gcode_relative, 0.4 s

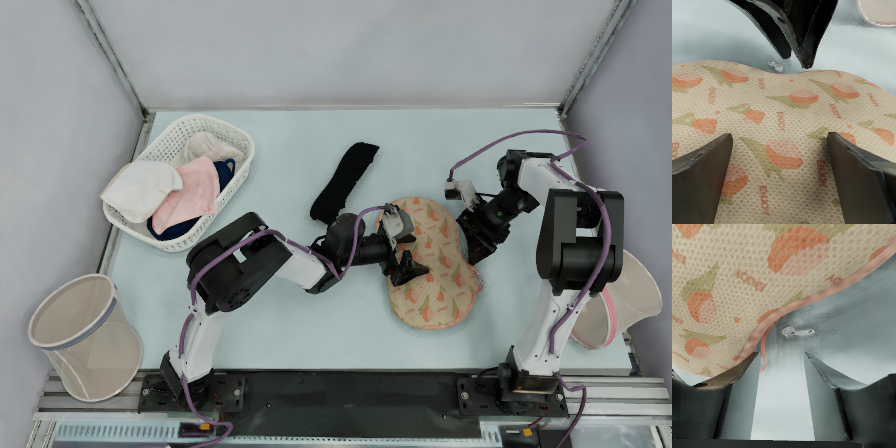R 298 -274 39, -12 46 -88, 75 -54 -38, 38. L 282 -142 69, 24 -95 -18, -96 -26 10, 78. Camera -174 1 963, 51 3 -86, 2 -100 -2

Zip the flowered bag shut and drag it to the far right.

T1 G91 G1 X-0.8 Y4.7 Z-3.8 A1.7 B-19.3 C29.1 S37.9
T2 G91 G1 X0.1 Y-0.4 Z-0.1 A0.0 B0.0 C0.0 S78.0
